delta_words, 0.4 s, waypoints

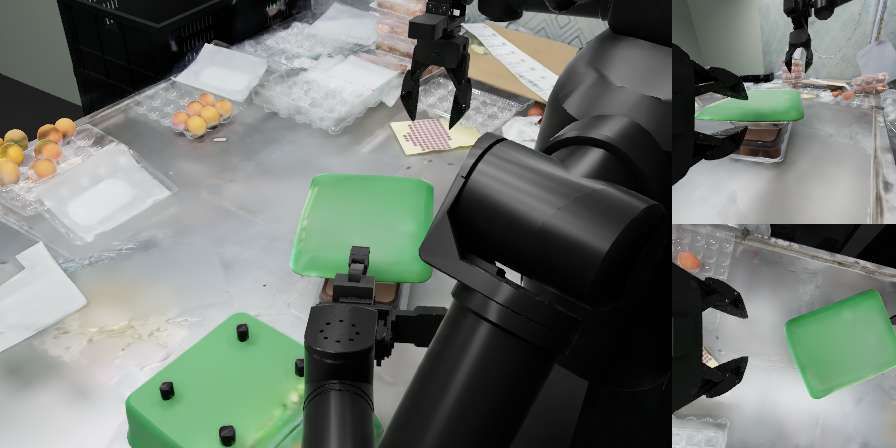R 178 707 1238, -7 98 -16, -89 1 45, 68. L 38 769 889, 11 37 92, -4 93 -36, 45. Camera 878, 0 61 80, 100 0 0

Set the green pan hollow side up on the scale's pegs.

R right 0 open 1 L right 1 down 6 away 15 tipaway 0 close 45
